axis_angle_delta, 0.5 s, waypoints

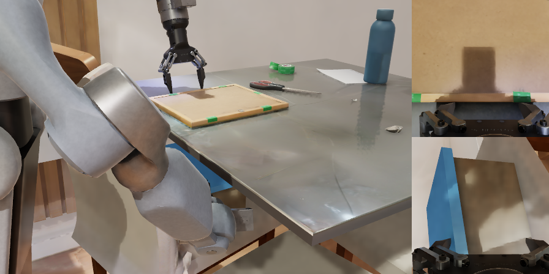R 397 169 -234, 7 91 -41, -4 -41 -91, 103. L 390 365 12, 12 -28 -95, -92 -38 0, 92. Camera 263 -749 319, 15 92 -36, 99 -16 0

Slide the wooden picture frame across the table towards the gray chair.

right position: 0.4 -0.5 -0.4; rotation: -0.93 -0.17 -0.32 1.0; gripper: 10.2
left position: 0.3 -3.2 -0.1; rotation: -0.34 0.12 0.93 1.6; gripper: 9.3
